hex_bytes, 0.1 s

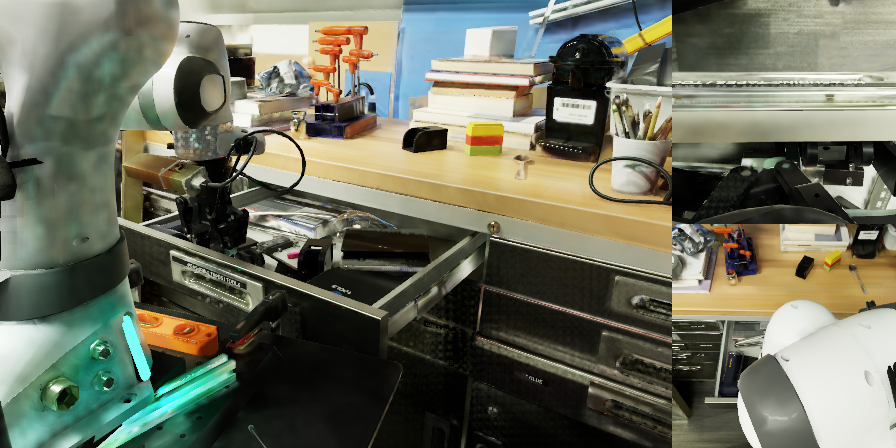R -190 342 754, 0 100 1, -80 0 60, 52. Camera 584, 0 35 94, 100 0 0

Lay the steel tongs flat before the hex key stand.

8018027DD800800800697
